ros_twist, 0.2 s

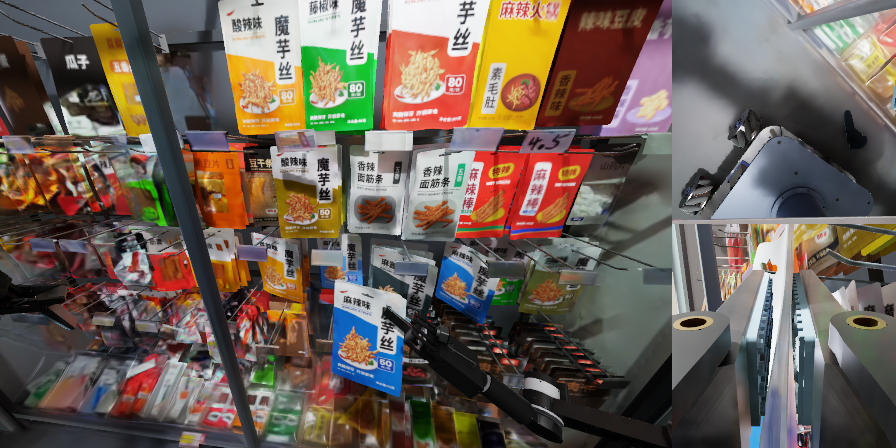R 481 -133 114, 44 79 42, 89 -43 -14, 7. L 344 490 197, 29 -1 -96, 60 -78 19, 84. Base. Camera 93 -1 503, 93 0 -38, -1 -100 -1

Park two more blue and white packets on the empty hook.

right_twist: {linear: {x: -0.064, y: -0.401, z: -0.023}, angular: {x: 0.01, y: 0.00, z: 0.03}}
right_gripper: {position: 0.004}
left_twist: {linear: {x: 0.000, y: 0.000, z: 0.000}, angular: {x: 0.00, y: 0.00, z: 0.00}}
left_gripper: {position: 0.084}
cmd_vel: {linear: {x: 0.000, y: 0.000}, angular: {z: 0.00}}
